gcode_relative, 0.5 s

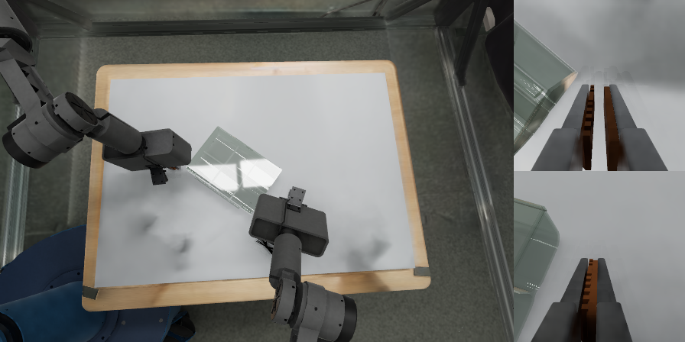R 532 5 58, 43 46 -78, 72 -69 -1, 0. L 331 183 43, 22 -12 -97, -89 38 -25, 5. Camera 389 -33 727, 15 18 -97, 89 -45 5

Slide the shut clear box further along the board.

T1 G91 G1 X-3.7 Y-24.5 Z10.2 A-0.2 B0.0 C-0.4 S0.0
T2 G91 G1 X-12.9 Y-25.4 Z-0.1 A1.8 B1.2 C-9.2 S15.0
